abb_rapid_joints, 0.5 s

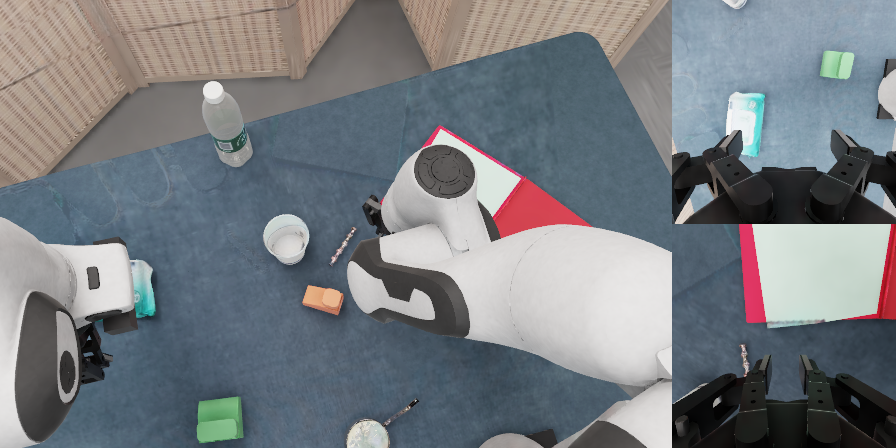R joints 35 0 -22 -157 10 161 10, 410 -159 88, 8 7 -99, -78 -62 -11, 28. L joints -1 -41 -1 -152 1 112 44, 333 247 318, 2 3 -100, -100 1 -2, 85. Camera 154 0 1050, 30 -7 -95, -24 -97 0
T_ROB_R: MoveAbsJ [34.8,-0.3,-21.9,-156.7,9.7,161.3,9.8], vmax, fine, tool0;
T_ROB_R: g_MoveTo 27.9;
T_ROB_L: MoveAbsJ [-0.6,-41.2,-0.9,-152.5,1.1,112.3,44.2], vmax, fine, tool0;
T_ROB_L: g_MoveTo 84.9;

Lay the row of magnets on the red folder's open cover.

T_ROB_R: MoveAbsJ [38.5,4.5,-19.7,-149.1,5.9,155.1,19.8], vmax, fine, tool0;
T_ROB_R: g_MoveTo 28.0;
